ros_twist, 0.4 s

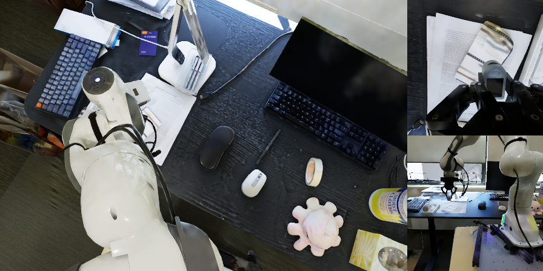R 458 402 110, -2 4 -100, -8 100 4, 35. Camera 324 84 1044, 19 8 -98, 38 -93 -1

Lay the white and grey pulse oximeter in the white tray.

twist: {linear: {x: 0.048, y: 0.243, z: -0.028}, angular: {x: 0.01, y: 0.00, z: -0.30}}
gripper: {position: 0.000}
